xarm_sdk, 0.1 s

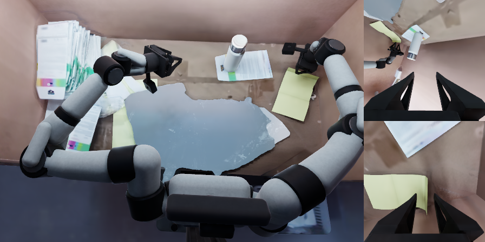R 560 -393 66, -1 0 -100, 93 -36 -1, 39. L 489 118 241, 52 -65 -56, 62 74 -27, 50. Base. Camera 100 54 903, 25 4 -97, 5 -100 -3
right.set_servo_cartesian([559.6, -393.0, 66.4, -179.5, -0.1, 68.7])
right.set_gripper_position(365)
left.set_servo_cartesian([489.0, 118.0, 241.3, -154.1, 51.9, 160.8])
left.set_gripper_position(471)
base.move(0.0, 0.0, 0.0)

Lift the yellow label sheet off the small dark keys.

right.set_servo_cartesian([559.3, -394.9, 46.1, -179.4, 0.0, 68.5])
right.set_gripper_position(381)
left.set_servo_cartesian([488.9, 117.8, 241.4, -154.2, 51.9, 160.8])
left.set_gripper_position(473)
